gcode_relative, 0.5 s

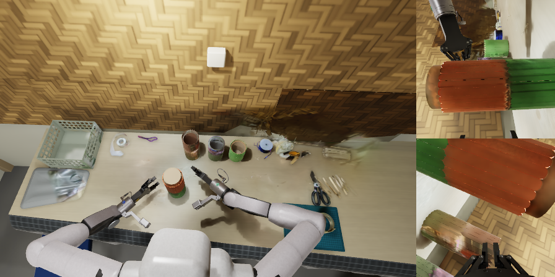R 463 21 194, 66 70 -28, -6 42 90, 7. L 405 218 135, 71 -70 0, 0 0 -100, 70. Camera 52 -47 1259, 48 0 -88, 3 -100 2

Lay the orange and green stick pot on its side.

T1 G91 G1 X-17.6 Y1.7 Z-16.1 A7.5 B0.5 C-2.4 S7.5
T2 G91 G1 X0.7 Y0.6 Z-1.1 A0.0 B0.0 C0.8 S70.3
